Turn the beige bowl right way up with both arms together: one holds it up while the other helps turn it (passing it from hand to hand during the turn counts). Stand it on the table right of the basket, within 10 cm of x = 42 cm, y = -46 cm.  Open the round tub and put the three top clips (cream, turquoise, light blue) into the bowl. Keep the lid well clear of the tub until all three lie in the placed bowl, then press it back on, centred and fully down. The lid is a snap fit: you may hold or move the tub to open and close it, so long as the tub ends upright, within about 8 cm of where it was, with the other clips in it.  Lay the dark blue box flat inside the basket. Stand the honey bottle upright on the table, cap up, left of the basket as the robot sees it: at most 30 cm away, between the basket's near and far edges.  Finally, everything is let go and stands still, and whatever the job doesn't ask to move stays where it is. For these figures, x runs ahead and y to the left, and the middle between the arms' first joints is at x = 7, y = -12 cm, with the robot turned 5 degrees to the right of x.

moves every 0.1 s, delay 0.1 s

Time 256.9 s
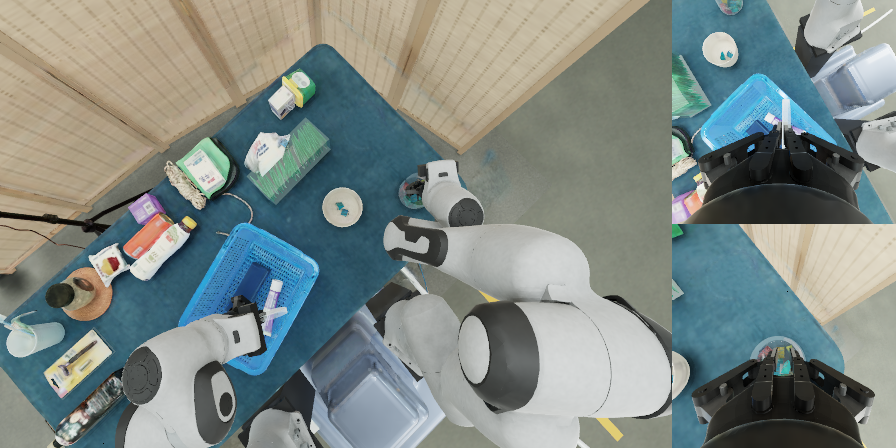C584 R561735305502591541599493510020e559591226 L455697218526596506524500403003e458590106

R496530494496499503500
R499528496497499503500
R500526497497500503500
R500526497497500503500
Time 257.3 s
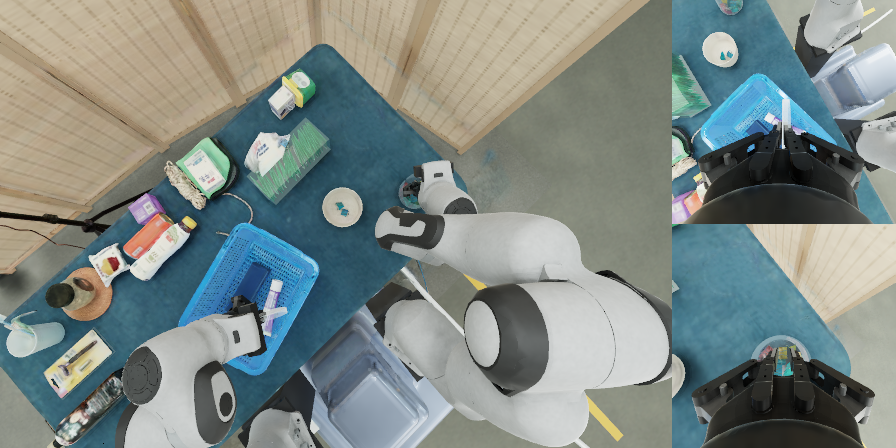C584 R561739306501592540599494511020e562593231 L455697218526596506524500403003e458590106

R498525497497500502500
R498522496497500502500
R498520495497499502500
R498517494
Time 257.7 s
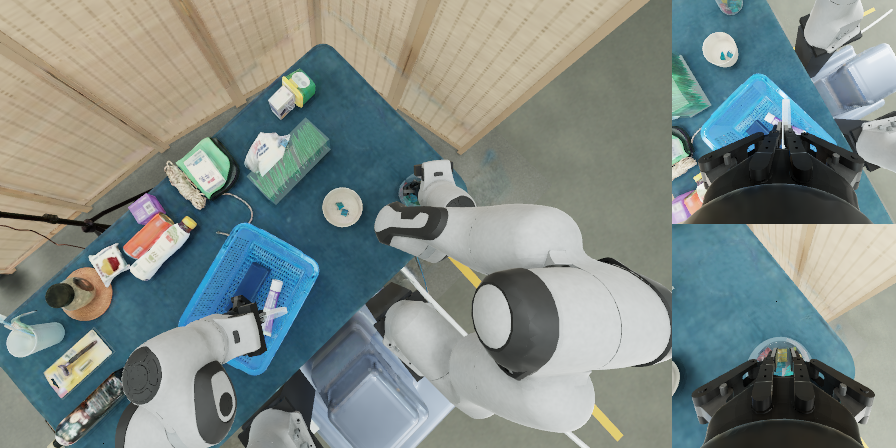C584 R560742307500592540599495511020e564595235 L455697218526596506524500403003e458590106

R500516493
R500515493
R500515492
R500514493
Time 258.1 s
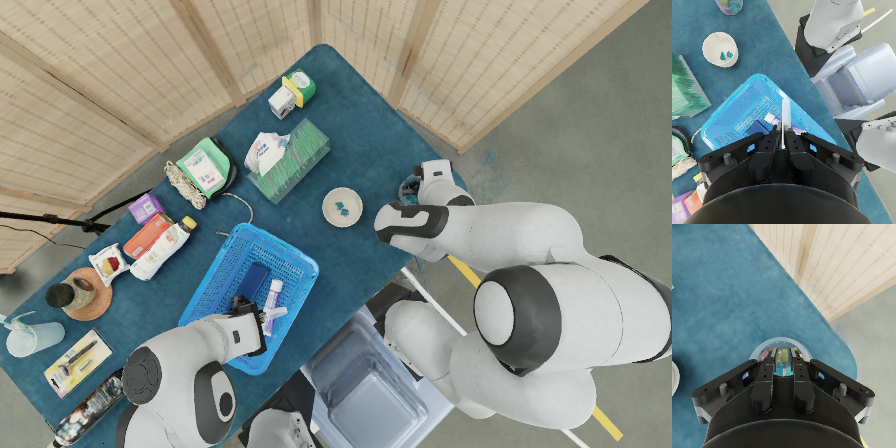C584 R561743306500592539599496511020e566596236 L455697218526596506524500403003e458590106

R499512495
R498509497
R499504499
hold
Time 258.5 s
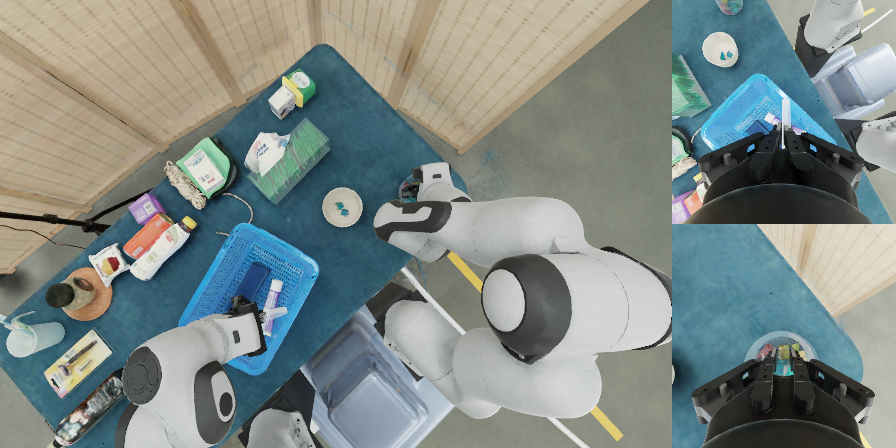C584 R560746305498593538599497511020e568598238 L455697218526596506524500403003e458590106

R501498500
R500498499
R499498498
R499498498
R499498498
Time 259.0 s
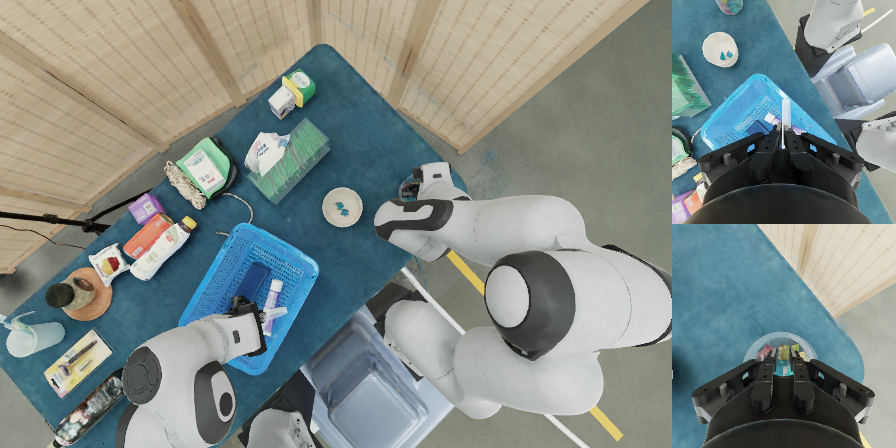C584 R560746306498592538599497511020e569598239 L455697218526596506524500403003e458590106

R500499498
R500499498
R501499498
R500499498
R500499498
R500499498
R500499498
R501499498
R501498499
R501498499
R501498500
R502499502
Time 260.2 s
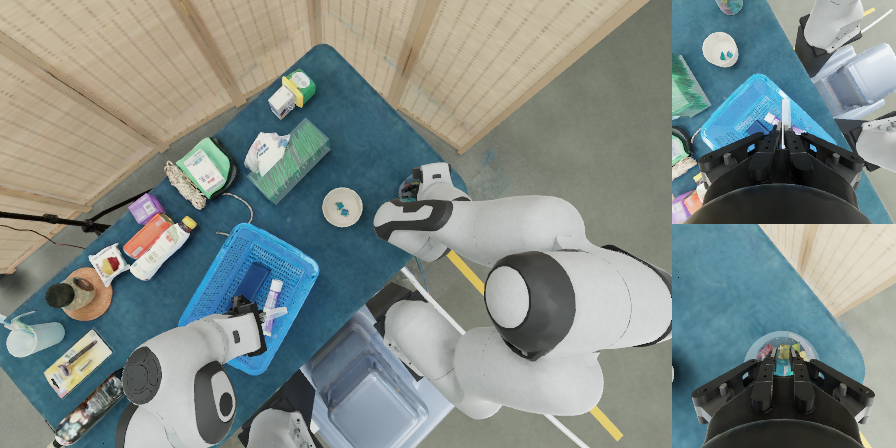C584 R560746305498593538599497511020e569598239 L455697218526596506524500403003e458590106

R502499503
R502500504
R502500504
R502501504
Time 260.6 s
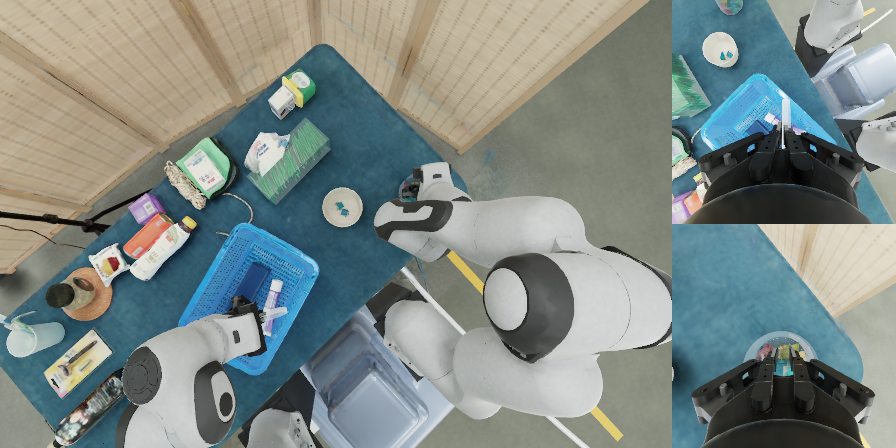C584 R561746305499593538599497512020e569598238 L455697218526596506524500403003e458590106

R501501504
R501501504
R501501504
R501501504
R501501504
R501500504
R501501503
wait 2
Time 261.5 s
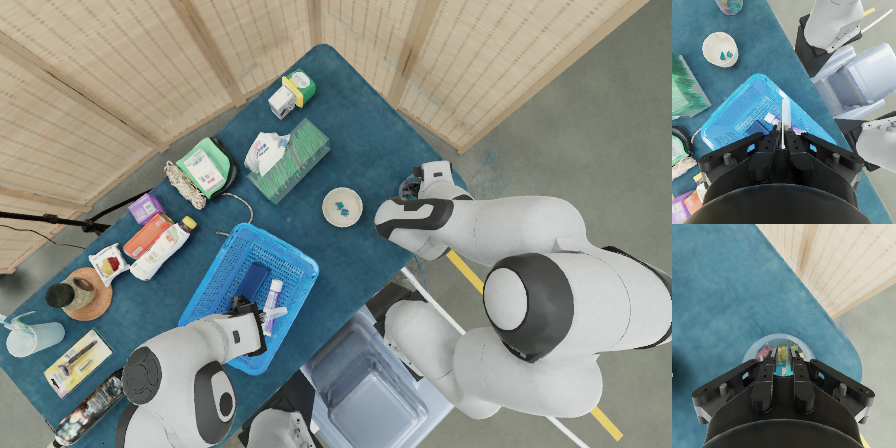C584 R561746306499593538599497511020e569598238 L455697218526596506524500403003e458590106

hold
hold
R498502500
R498504500
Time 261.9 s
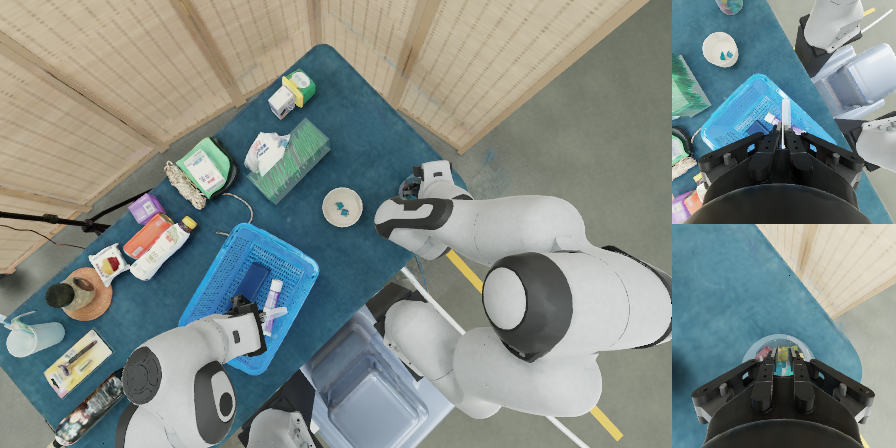C584 R561746306499593538599497512020e568598238 L455697218526596506524500403003e458590106

R498505500
R498506501
R498507502
R499508502
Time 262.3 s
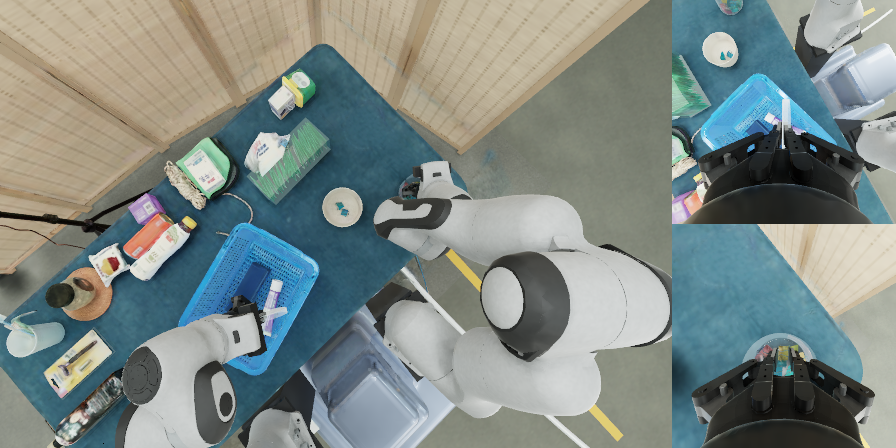C584 R561746306499593537599496512020e568598239 L455697218526596506524500403003e458590106

R498508502
R498507502
R498506503
R499505503
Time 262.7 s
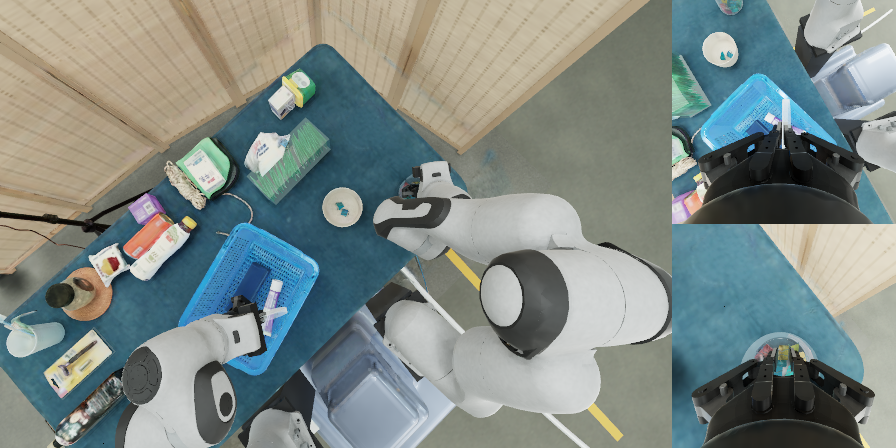C584 R561747306499593537599496512020e568598239 L455697218526596506524500403003e458590106

R499505503
R499505503
R499505502
R499504501
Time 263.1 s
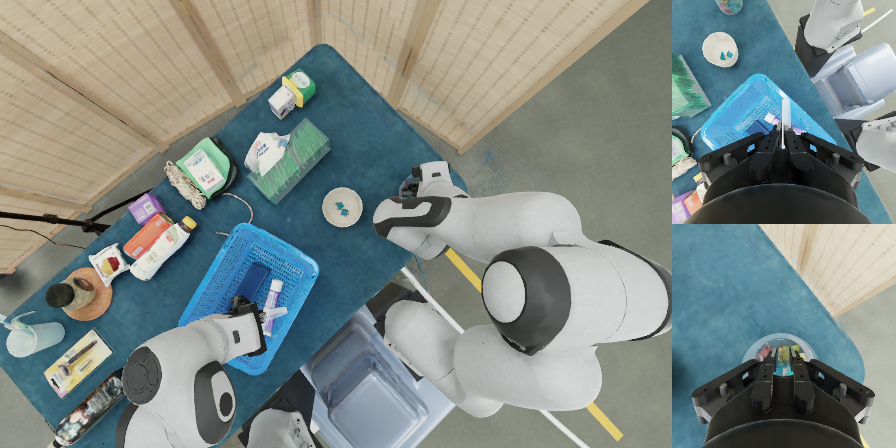C584 R561747306499593538599496512020e569599241 L455697218526596506524500403003e458590106

R499503500
R500502500
hold
hold
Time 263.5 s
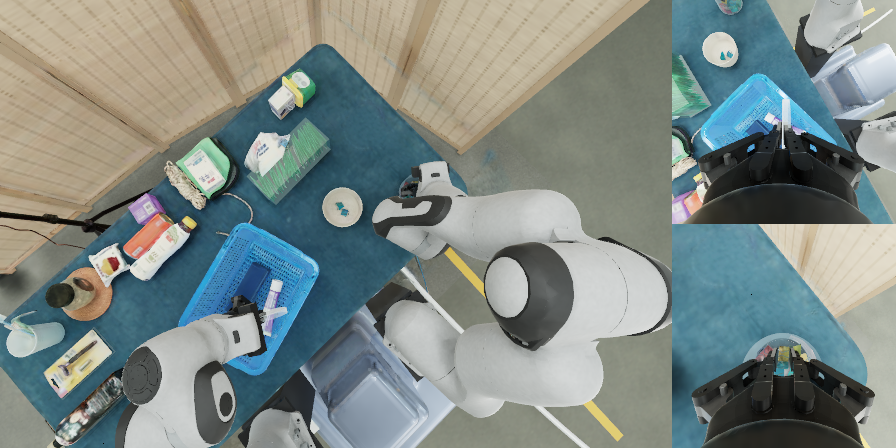C584 R560748307499592538599497512020e570600241 L455697218526596506524500403003e458590106

R501501500500501500480
R501501500500501500480
R501501500500500500481
R500501499500500500483
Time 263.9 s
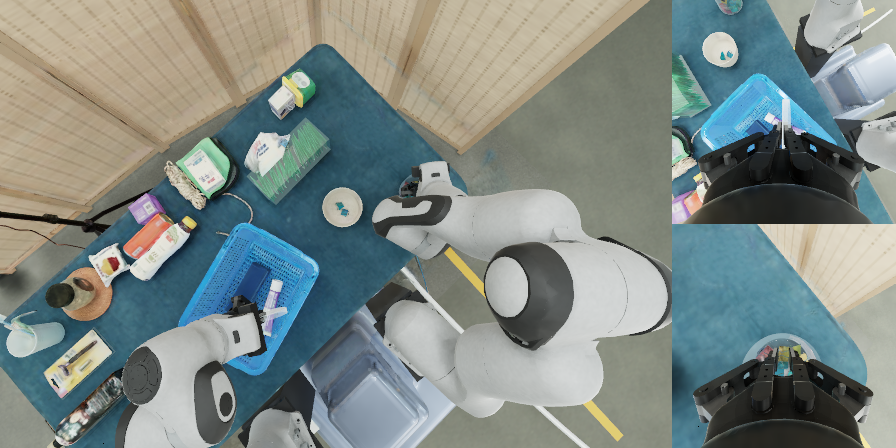C584 R560748307499592538599496511017e570600241 L455697218526596506524500403003e458590106

R500501499500500500483
R500501499500500500483
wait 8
R500498499
R500496499
R500491499
R500486499
R500477497
R501468495
R502459492
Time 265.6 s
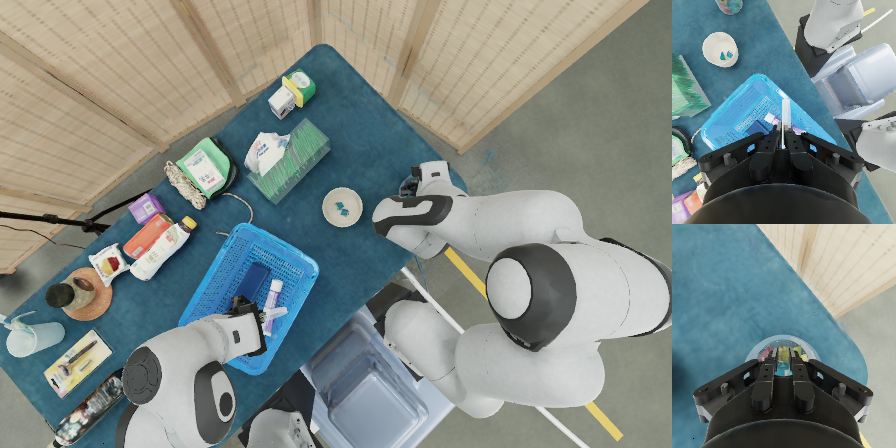C584 R559746308497592539599498511017e570598238 L455697218526596506524500403003e458590106

R505453485
R513457474498501494490
R514472467494501492490e451478455
R513482461493502491490e452484469
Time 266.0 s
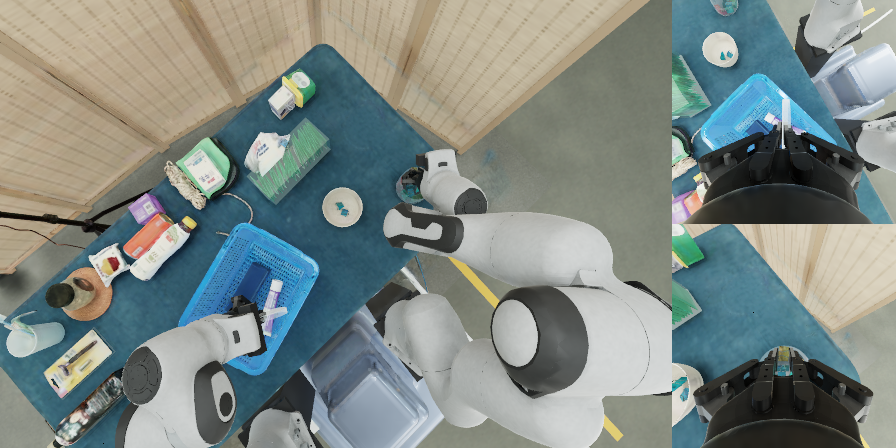C584 R557732314491589546599503513017e568593227 L455697218526596506524500403003e458590106

R513487457493502491490e457488477
R515491459490502491490e463491482
R519485461493503490490
R521486467491503489490
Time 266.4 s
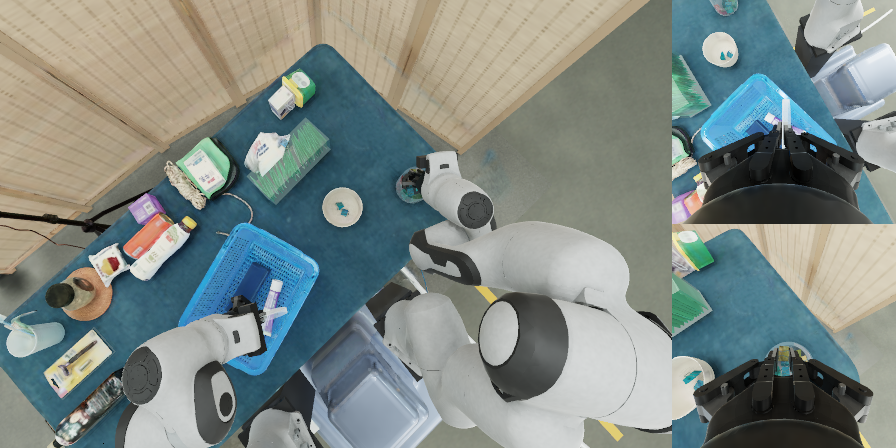C584 R555729310489589544599505514017e563591223 L455697218526596506524500403003e458590106

R522479470492504489490e419499503
R523482475493504489490e422500505
R523487477493503489490e425502508
R525500470490504488490e433503512
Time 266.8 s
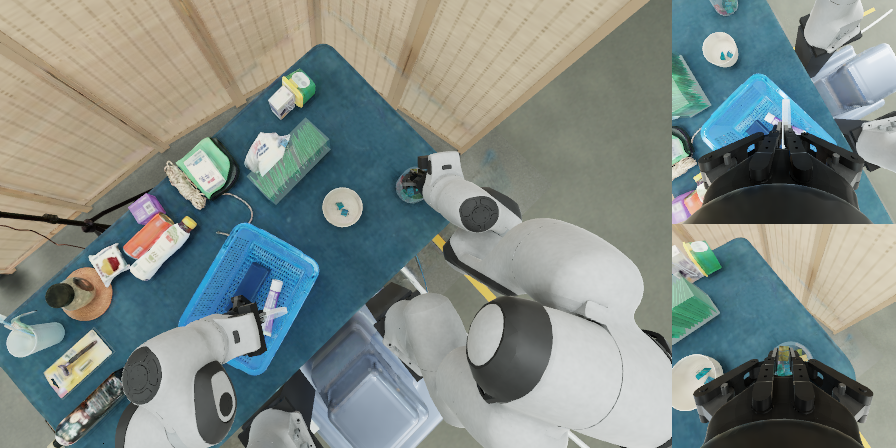C584 R554721311489587547599505515017e558590221 L455697218526596506524500403003e458590106

R527513466488504488490e443505514
R526519468489504489490
R522519474491504490490
R518518476493503491490
